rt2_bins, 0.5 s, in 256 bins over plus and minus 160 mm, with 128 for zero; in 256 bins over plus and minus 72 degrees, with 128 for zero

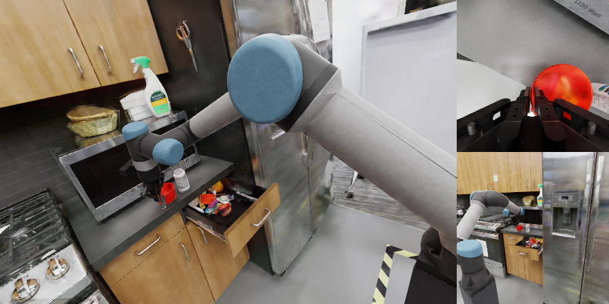R 744 407 78, 23 3 -97, 59 -80 12, 6. Camera 25 504 483, 78 -49 -40, -60 -78 -20

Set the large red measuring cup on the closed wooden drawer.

0 148 162 112 129 128 147 254
